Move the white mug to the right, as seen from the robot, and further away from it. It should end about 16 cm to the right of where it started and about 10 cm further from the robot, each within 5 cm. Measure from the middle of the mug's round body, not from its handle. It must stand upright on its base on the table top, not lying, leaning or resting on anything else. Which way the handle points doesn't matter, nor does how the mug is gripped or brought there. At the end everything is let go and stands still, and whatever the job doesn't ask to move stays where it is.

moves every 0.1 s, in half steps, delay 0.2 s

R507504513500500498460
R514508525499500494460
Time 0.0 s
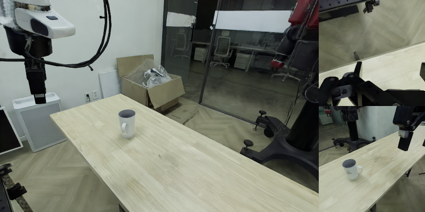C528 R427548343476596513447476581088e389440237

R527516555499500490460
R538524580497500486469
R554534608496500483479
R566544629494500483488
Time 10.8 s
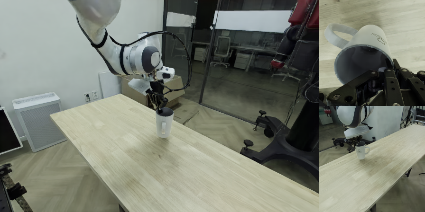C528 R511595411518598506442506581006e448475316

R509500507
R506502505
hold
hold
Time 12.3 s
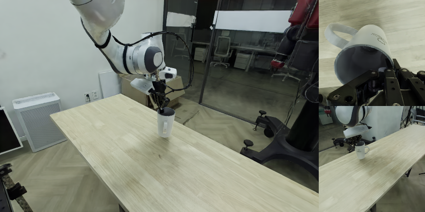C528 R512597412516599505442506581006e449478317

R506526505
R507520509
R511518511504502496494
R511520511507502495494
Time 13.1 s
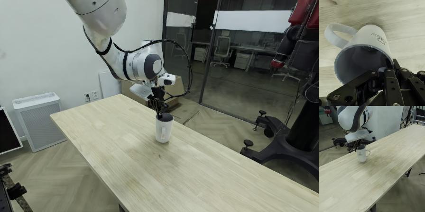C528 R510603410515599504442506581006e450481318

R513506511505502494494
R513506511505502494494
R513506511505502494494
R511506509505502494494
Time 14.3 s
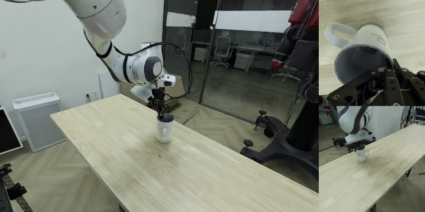C528 R512604412517598506443505582006e449482319

R500504498500500502540
R500504498500500502540
R500504498500500502540
R498500498500500502540
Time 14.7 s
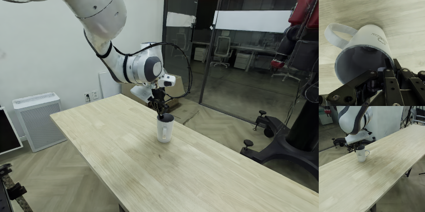C528 R512604412518598506442505582017e449482319

R496486498500500502540
R494472497500500502540
R490450497500500502540
R485430492498500502534
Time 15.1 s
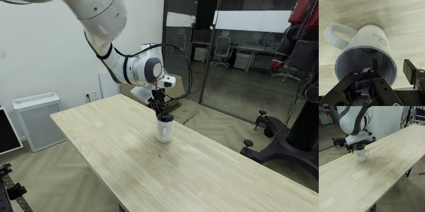C528 R512605412518598506443505582054e449482318

R477404488498500502525
R468388481496500504516
R459388472493500505507
R453394467493500507500
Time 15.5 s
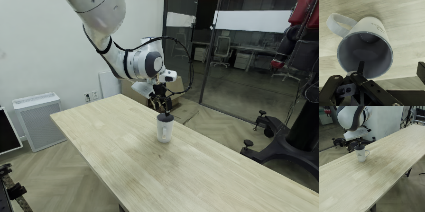C528 R514595414520598508443505582088e448478317

R453416465493500507500
R455436466493500507500
R459460468493498507500
R463478470493498507500
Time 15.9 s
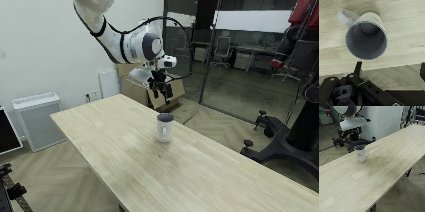C528 R512582414521598508443505582088e446471314

R466488473493498507500
R468490475493500507500
R470488477493500507500
R470486479495500508500
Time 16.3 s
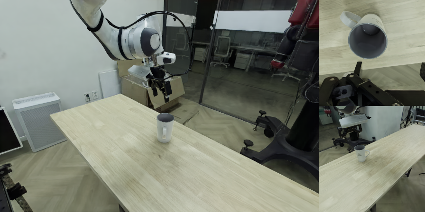C528 R511581413520598508443505582088e444469313

R474486481495498506500
R481488486
R491494491
R496498496
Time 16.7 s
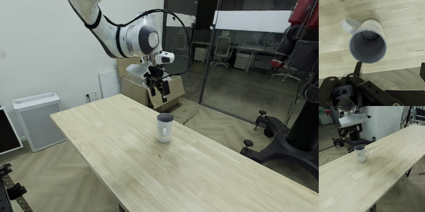C528 R508579411518598506443506582088e444467312

hold
R504504502
R506504505
R506502505
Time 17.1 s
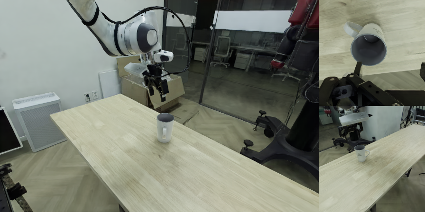C528 R507579410517598505442506581088e443466311

R506502505
R506502505
R506502505
R506502505
R506502505
R506502505
R506502505
R506502505
R504504504
R504504504
R502504504
R502502502
hold
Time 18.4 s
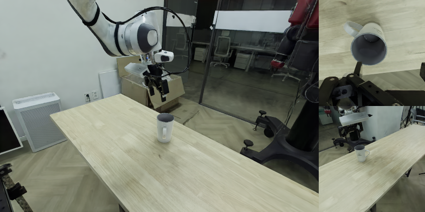C528 R508579410517598505442506581088e443466311

hold
hold
hold
hold
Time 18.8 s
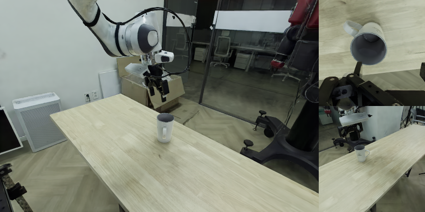C528 R508579410517598505442506581088e443467311

hold
hold
hold
hold
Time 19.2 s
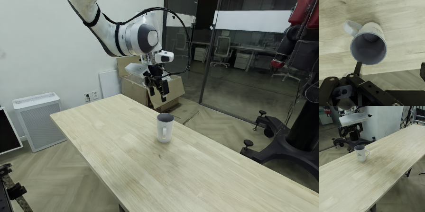C528 R508579410517598505442506581088e443467311

hold
hold
hold
hold
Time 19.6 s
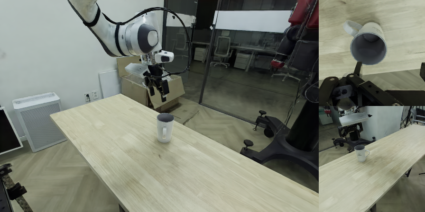C528 R508579410517598505442506581088e443467311

done
